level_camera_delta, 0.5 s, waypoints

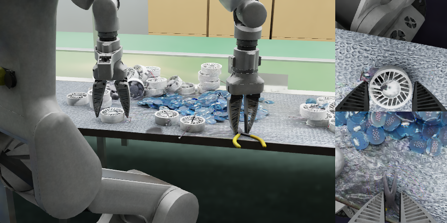R 214 500 1223, -1 100 0, 98 1 20, 27. L -174 492 1339, 0 100 8, -100 0 3, 84. Camera 515, 0 34 94, 100 0 0

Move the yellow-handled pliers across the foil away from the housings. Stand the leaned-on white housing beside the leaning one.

R500500502500500499482 L500500500500500500489
